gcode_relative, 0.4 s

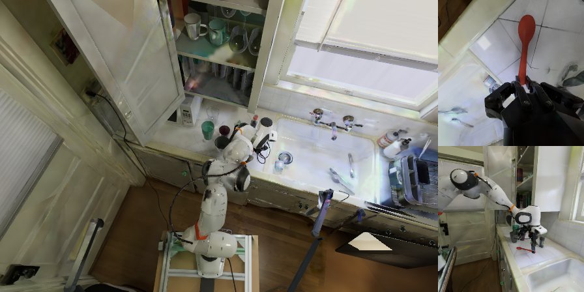R 629 -316 49, 5 -4 -100, 83 56 2, 22. Camera -95 -33 1493, 45 -1 -89, 0 -100 1

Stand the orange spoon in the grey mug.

G91 G1 X-0.3 Y-0.3 Z-0.5 A0.0 B0.1 C-0.2 S0.4
